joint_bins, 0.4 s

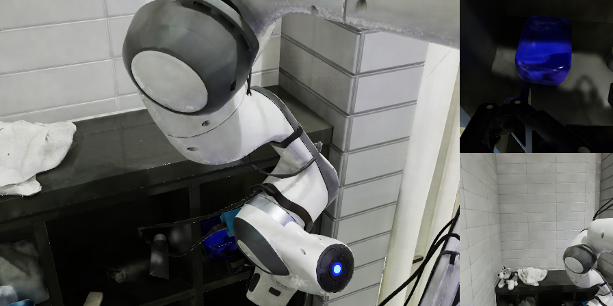R joints 10 84 -23 -110 -160 124 30, 458 -275 -254, 70 -46 -55, -54 -84 3, 81. Camera 71 422 441, 44 -74 -51, -86 -51 0

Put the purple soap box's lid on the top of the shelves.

132 130 126 129 130 129 131 254
